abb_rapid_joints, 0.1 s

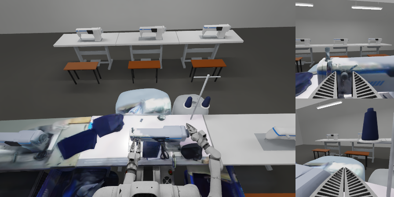R joints -92 -31 31 -108 35 -18 41, 567 -369 210, 89 42 -14, 42 -91 -7, 0. L joints 128 -1 21 -145 18 5 5, 415 88 210, 99 -12 -12, -12 -99 0, 34. Camera -70 -28 1319, 66 2 -75, 0 -100 -2
T_ROB_R: MoveAbsJ [-92.5,-31.0,30.5,-107.7,35.3,-17.6,40.8], vmax, fine, tool0;
T_ROB_R: g_MoveTo 0.0;
T_ROB_L: MoveAbsJ [128.4,-0.5,21.0,-144.6,17.9,4.8,4.6], vmax, fine, tool0;
T_ROB_L: g_MoveTo 33.5;

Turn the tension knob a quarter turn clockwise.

T_ROB_R: MoveAbsJ [-95.0,-30.4,31.8,-109.3,35.6,-18.1,41.0], vmax, fine, tool0;
T_ROB_L: MoveAbsJ [128.2,-0.9,21.0,-144.9,17.5,5.7,4.3], vmax, fine, tool0;
T_ROB_L: g_MoveTo 28.6;
